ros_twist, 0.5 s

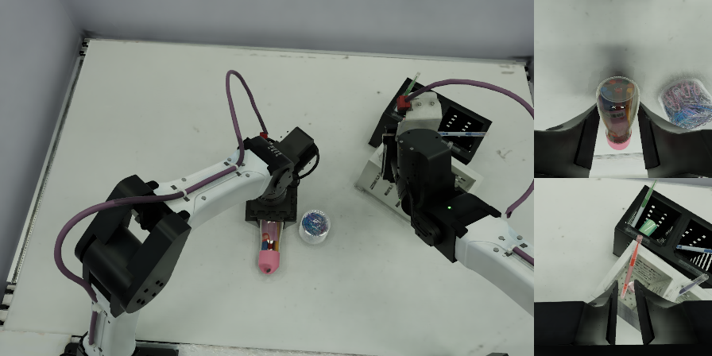R 400 -174 162, 88 -4 -47, 3 -99 12, 22. L 289 49 28, 12 -5 -99, 2 -100 5, 46. Camera 20 51 845, 41 2 -91, 6 -100 1

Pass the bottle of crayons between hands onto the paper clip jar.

right_twist: {linear: {x: 0.051, y: -0.081, z: 0.080}, angular: {x: 0.22, y: 0.54, z: -0.46}}
right_gripper: {position: 0.035}
left_twist: {linear: {x: 0.000, y: 0.000, z: 0.000}, angular: {x: 0.00, y: 0.00, z: 0.00}}
left_gripper: {position: 0.000}
